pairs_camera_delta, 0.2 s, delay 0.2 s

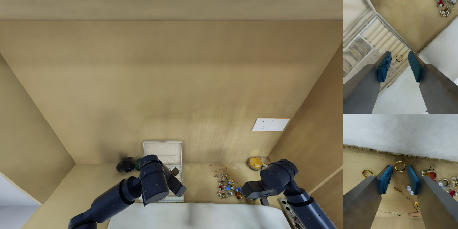R 419 444 616, -1 80 60, -100 4 -8, 29. L 17 342 585, 29 63 72, 70 37 -61, 31. Base. Camera 716, 0 -85 -52

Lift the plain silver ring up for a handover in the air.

R: position x=+0 y=+3 z=+1 rotation rx=+0.0 ry=-0.1 rz=-0.1 grip=-3 | L: position x=+0 y=+0 z=+0 rotation rx=+0.1 ry=+0.0 rz=+0.0 grip=-1 | base forward=+0 left=+0 turn_left=+0.0
